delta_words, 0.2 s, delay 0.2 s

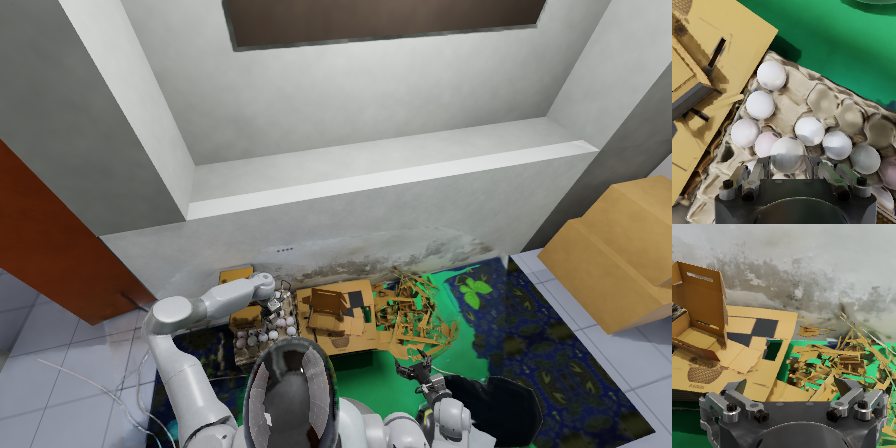R 268 1149 370, -23 57 79, 96 -3 29, 97. L -288 1246 549, 0 100 -1, -73 0 -68, 37. Camera 1543, 0 74 68, 100 0 0

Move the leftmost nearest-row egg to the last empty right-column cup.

L right 27 down 8 away 44 tipaway 0 close 11
